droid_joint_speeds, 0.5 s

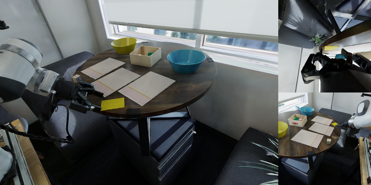R joints 13 -12 -26 -166 -137 143 155, 404 -136 20, 62 -51 -60, 63 77 0, 81. Camera 232 -584 382, 51 62 -60, 71 -69 -11

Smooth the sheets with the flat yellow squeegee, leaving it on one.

[0.01, 0.05, 0.00, 0.01, -0.03, -0.01, 0.06, 0.08]
